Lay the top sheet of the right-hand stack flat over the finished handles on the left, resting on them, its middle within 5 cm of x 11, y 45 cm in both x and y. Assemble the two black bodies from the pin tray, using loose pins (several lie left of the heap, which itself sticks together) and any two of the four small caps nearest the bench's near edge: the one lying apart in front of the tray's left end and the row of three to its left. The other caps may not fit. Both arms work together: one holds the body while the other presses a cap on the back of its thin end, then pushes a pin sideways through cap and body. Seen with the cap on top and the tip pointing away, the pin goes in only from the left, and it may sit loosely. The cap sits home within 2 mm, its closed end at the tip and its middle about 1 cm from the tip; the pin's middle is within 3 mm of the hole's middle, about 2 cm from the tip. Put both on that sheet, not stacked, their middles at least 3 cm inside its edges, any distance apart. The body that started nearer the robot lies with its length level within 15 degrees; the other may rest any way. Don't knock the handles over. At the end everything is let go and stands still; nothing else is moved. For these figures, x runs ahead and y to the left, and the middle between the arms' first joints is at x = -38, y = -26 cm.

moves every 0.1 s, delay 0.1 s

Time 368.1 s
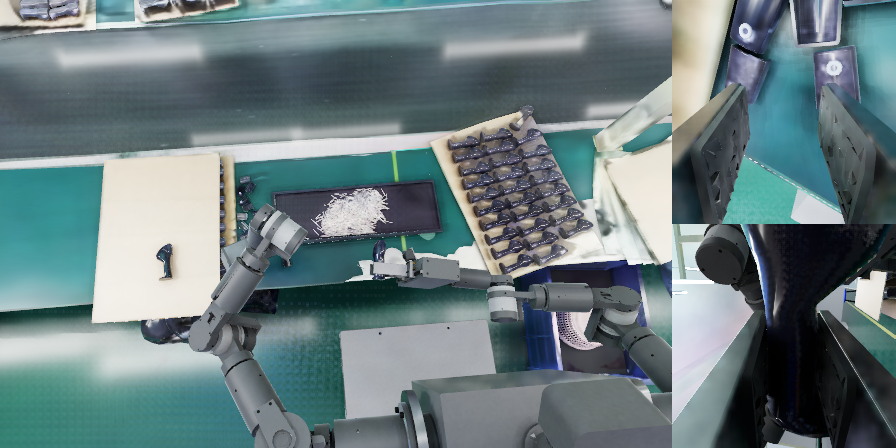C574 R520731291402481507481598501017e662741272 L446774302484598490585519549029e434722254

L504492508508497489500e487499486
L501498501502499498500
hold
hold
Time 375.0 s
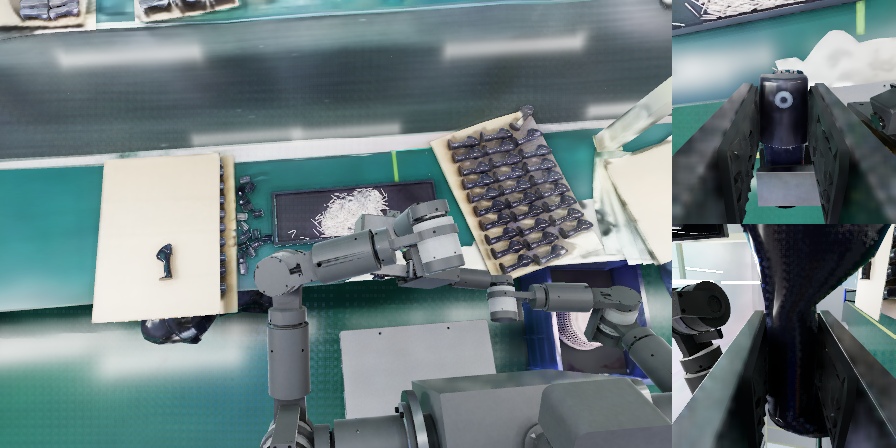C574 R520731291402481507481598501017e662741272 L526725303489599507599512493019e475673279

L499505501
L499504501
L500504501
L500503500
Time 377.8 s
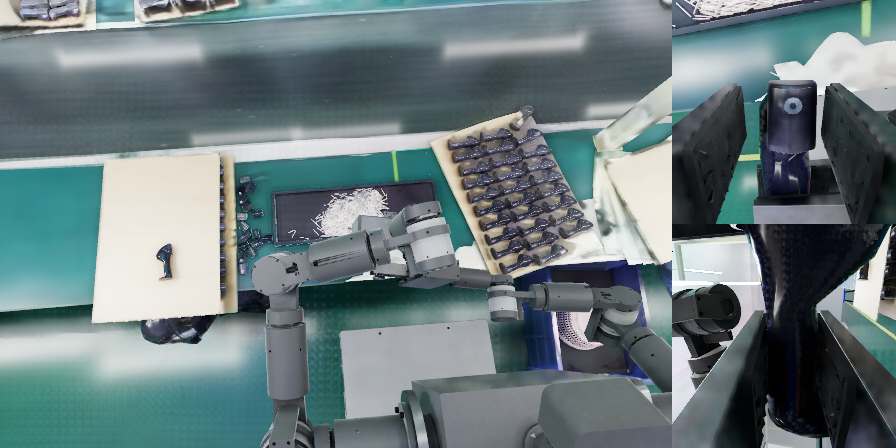C574 R520732291402481507481598500017e662741272 L525731304489599507599511493032e474676279

L502489499
L501489499
L501487499
L502489499
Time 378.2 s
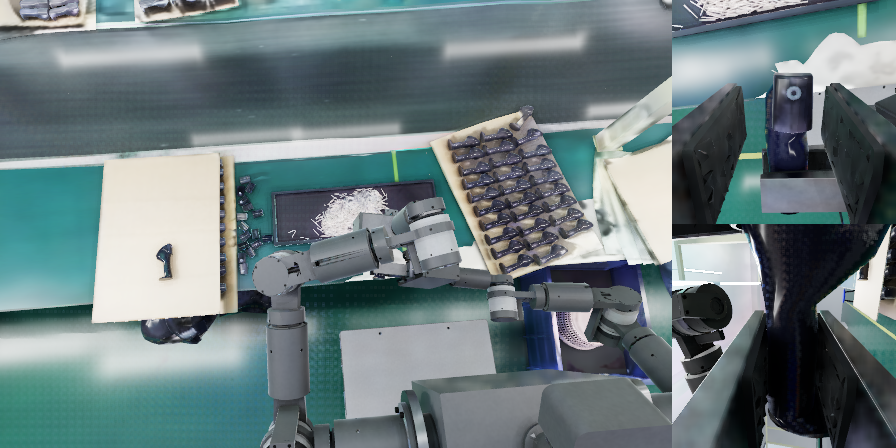C574 R520732291402481507481598500017e662741272 L525726304489599507599511493032e475673279

L502490499
L502488499
L501489499
L500495499
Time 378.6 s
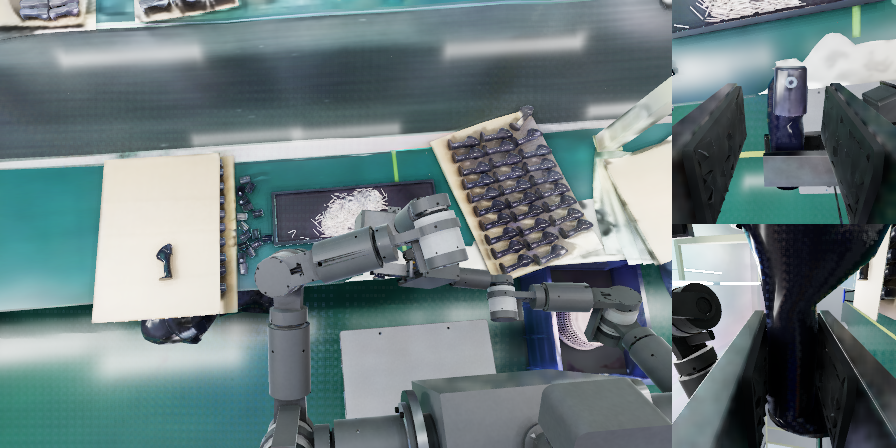C574 R520732291402481507481598500017e662741272 L526721304489599507599511493032e476670278

hold
hold
hold
R511500500e511503499
R535501499e535508495
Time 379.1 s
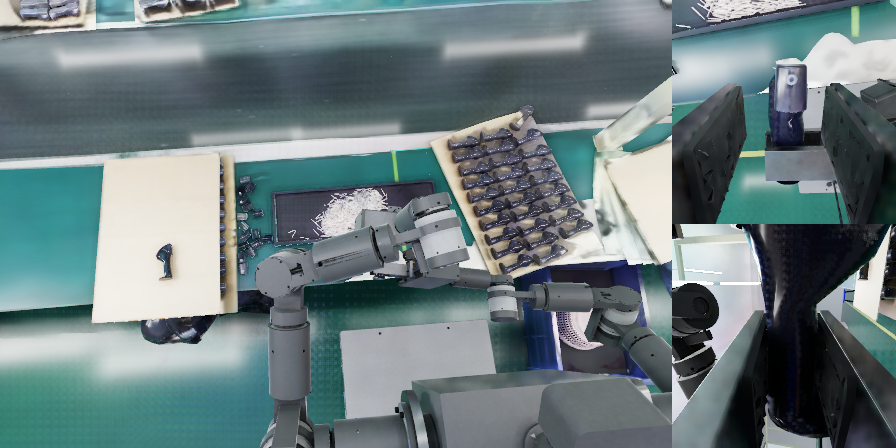C574 R521731291402481507481598500017e664741272 L526720304489599507599511493032e476669278

R553502499e552510490
R544501498e543507490
R520501500e519503495
R504501500
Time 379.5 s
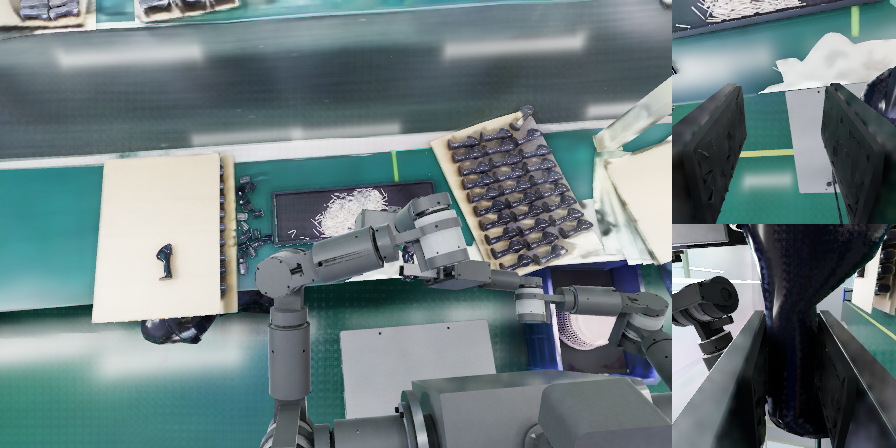C574 R537731290402481507481598501017e678744269 L526720304489599507599511493032e476669278

hold
hold
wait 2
L500500500498520502500
L500500500496540503500
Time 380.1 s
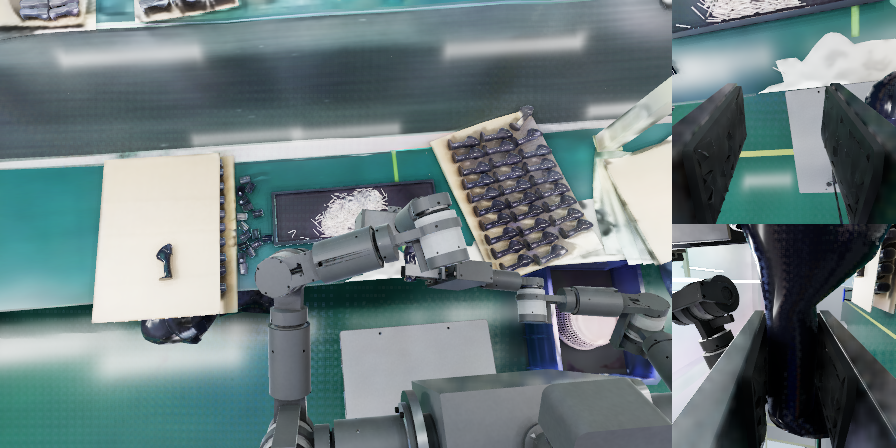C574 R537731290402481507481598501017e679744269 L526720304489599506598512486032e477670278

L501500500495545503500
L500500500495545503500
L500500500495544503500
L500500500495544503500
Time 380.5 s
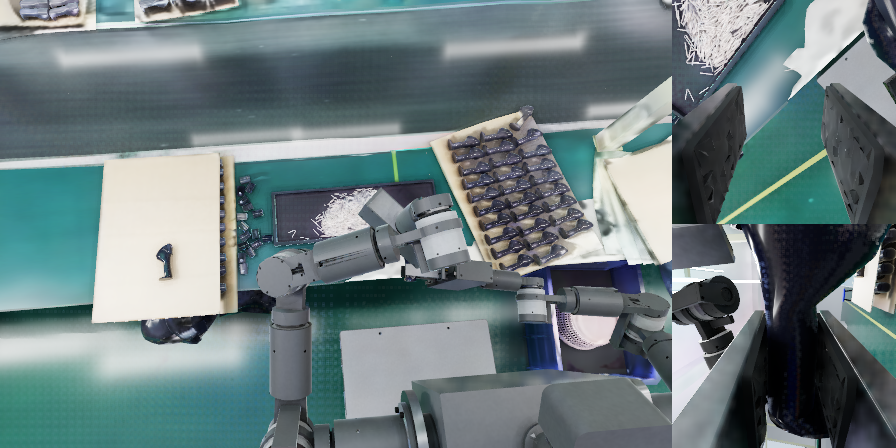C574 R537731290402481507481598501017e679744269 L526720304489599507567512427032e477670278

L500500500495545503500
L500500500495545503500
L500500500498524502500
L500501500500504500500
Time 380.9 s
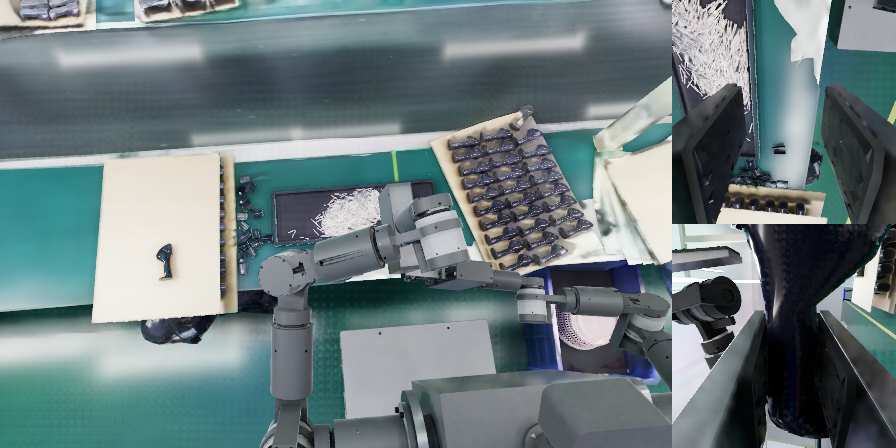C574 R537731290402481507481598501017e679744269 L526719304489599507510508401032e478672278

hold
hold
L500504503500502500500e499501500
L497518510502507501500e492504500
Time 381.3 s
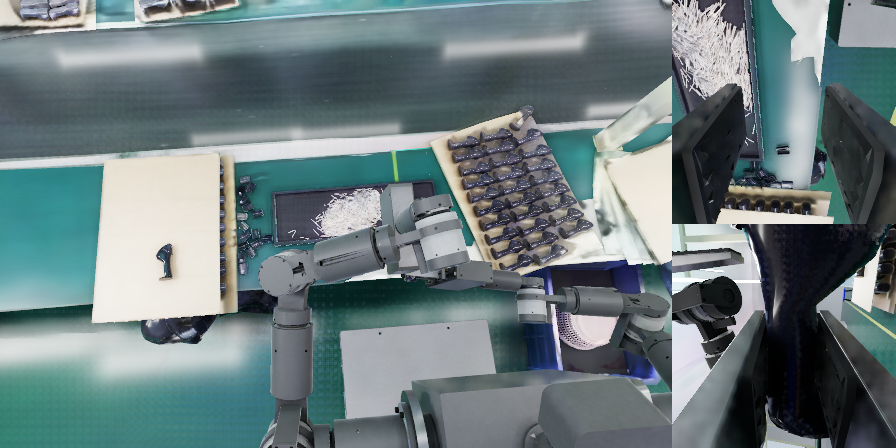C574 R537731290402481507481598501017e679744269 L526720304489599507507508401032e477672279

L493536517503512501500e482508500
L488553519502518502500e476512500
L482567515500522503500e472516499
L478576505497524503500e470518497
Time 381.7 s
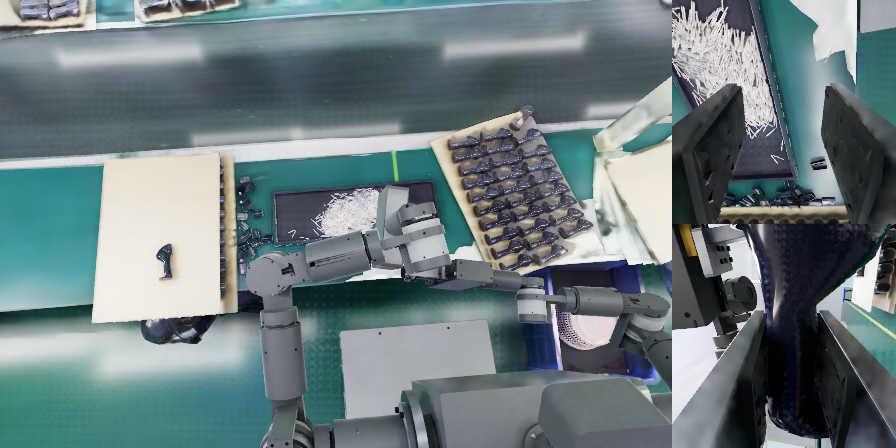C574 R537731290402481507481598501017e679744269 L522737310489599512484511402032e470676278

L476577493494524502500e471518496
L477571483493522501500e474516495
L481557479493518500500e479513495
L488534484495511499500e487508497
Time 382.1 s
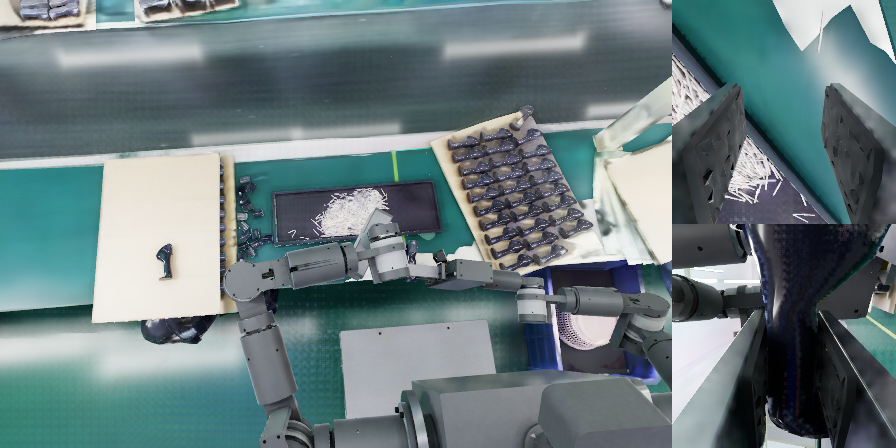C574 R537731290402481507481598501017e679744269 L513768307490599508452502412032e459683277

L496513493498503499500e494503498
L499503499
hold
hold
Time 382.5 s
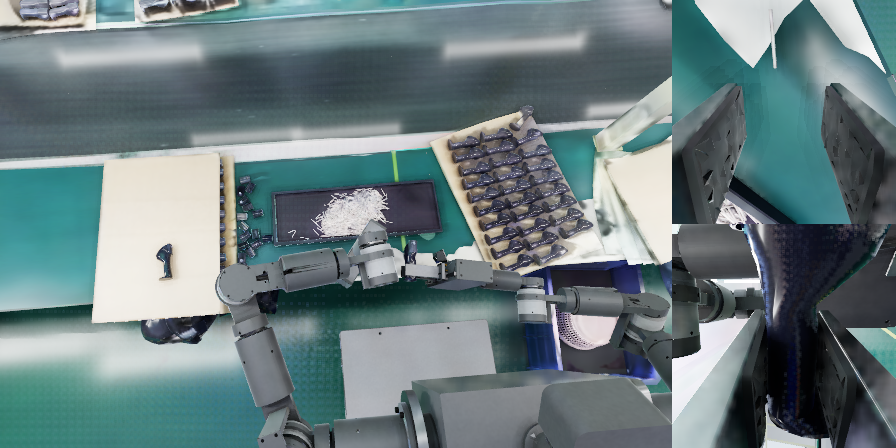C574 R537731290402481507481598501017e679744269 L510775303491599504446499416032e456685276

hold
L501501500500499500493
L501503501500499500493
L501504501500498500486
L501503501500498500486
L501503500500498500492
